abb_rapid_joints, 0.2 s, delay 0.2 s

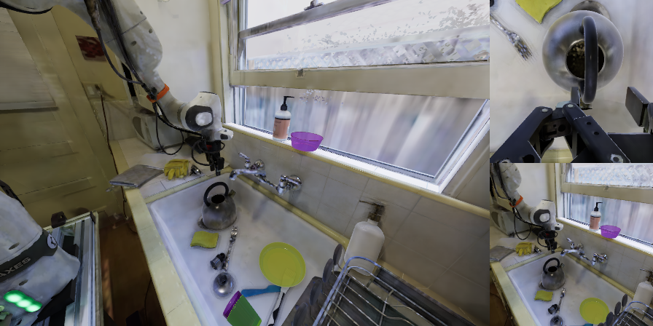R joints 10 21 2 -125 -2 147 15, 550 118 117, 0 1 -100, 3 100 1, 52. Camera 239 -460 499, 58 67 -46, 76 -65 1
MoveAbsJ [9.9,20.5,2.0,-124.8,-2.2,146.5,14.6], vmax, fine, tool0;
g_MoveTo 51.7;

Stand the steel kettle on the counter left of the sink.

MoveAbsJ [9.9,26.5,1.9,-124.1,-2.8,151.7,14.7], vmax, fine, tool0;
g_MoveTo 52.5;
